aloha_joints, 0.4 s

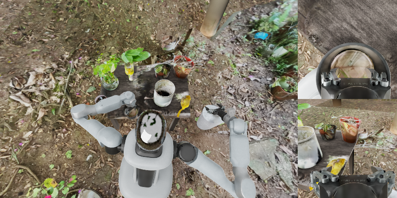R joints -130 28 103 112 64 -34 -34, 416 -452 256, 75 31 -59, 36 -93 -2, 101. L joints -3 -35 49 -113 -161 -16 -85, 368 191 34, 0 0 -100, 75 -66 0, 72. Camera -169 3 1377, 46 3 -89, 11 -99 2
[-0.049, -0.617, 0.860, -1.974, -2.804, -0.284, -1.477, 0.71, -2.265, 0.496, 1.790, 1.957, 1.121, -0.589, -0.586, 1.00]

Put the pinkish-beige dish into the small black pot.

[-0.062, -0.599, 0.847, -1.998, -2.817, -0.286, -1.484, 0.69, -2.293, 0.477, 1.786, 2.005, 1.033, -0.528, -0.642, 0.48]
